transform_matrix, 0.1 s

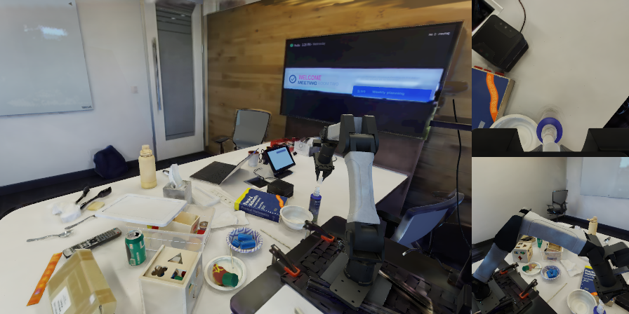R 317 -408 228, 30 -37 -88, -79 -61 -1, 20. Camera -91 567 678, 66 -67 -34, -70 -71 4
matrix: 0.539 -0.789 0.296 0.317 -0.696 -0.615 -0.370 -0.408 0.474 -0.007 -0.880 0.228; gripper: 0.020

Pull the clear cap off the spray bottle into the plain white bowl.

matrix: 0.531 -0.789 0.310 0.319 -0.687 -0.615 -0.388 -0.410 0.497 -0.007 -0.868 0.240; gripper: 0.015
